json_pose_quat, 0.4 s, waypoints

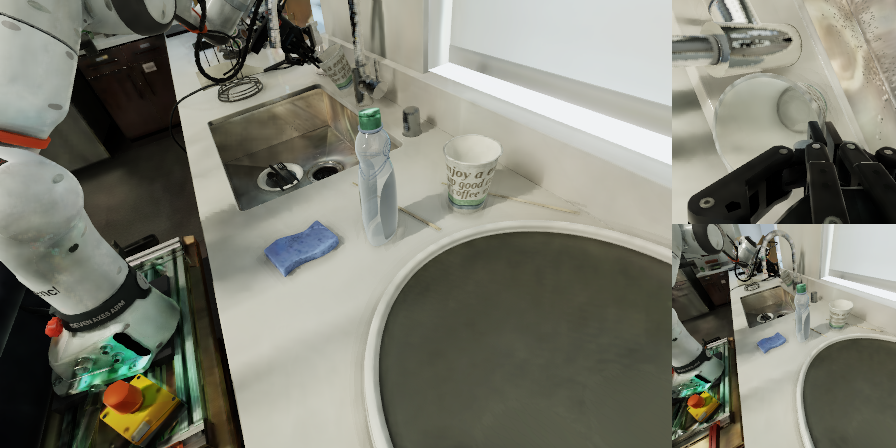R 617 503 112, 56 -36 -75, -62 42 -66, 6. Camera 283 -482 415, 20 71 -67, 89 -41 -18
{"arm": {"position": [0.617, 0.503, 0.112], "rotation": [0.171, -0.442, 0.824, -0.310], "gripper": 0.006}}

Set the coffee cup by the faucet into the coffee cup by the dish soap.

{"arm": {"position": [0.476, 0.466, 0.090], "rotation": [0.128, -0.410, 0.851, -0.301], "gripper": 0.007}}
